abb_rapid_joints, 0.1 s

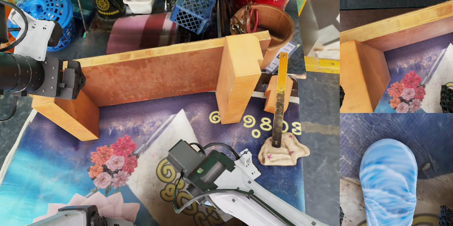R joints 55 84 48 -58 13 103, 153 -81 54, 14 -19 -97, -75 -66 2, 92. L joints 12 77 100 -85 5 11, 274 272 316, 47 1 -88, -2 -100 -2, 94. Camera 49 -32 738, 38 16 -91, 17 -98 -10
T_ROB_R: MoveAbsJ [54.6,83.9,48.5,-58.2,13.2,103.0], vmax, fine, tool0;
T_ROB_R: g_MoveTo 91.6;
T_ROB_L: MoveAbsJ [11.5,77.0,99.8,-84.6,5.0,11.3], vmax, fine, tool0;
T_ROB_L: g_MoveTo 94.0;

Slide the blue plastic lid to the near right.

T_ROB_R: MoveAbsJ [53.6,85.4,45.6,-53.2,12.8,102.0], vmax, fine, tool0;
T_ROB_R: g_MoveTo 81.3;
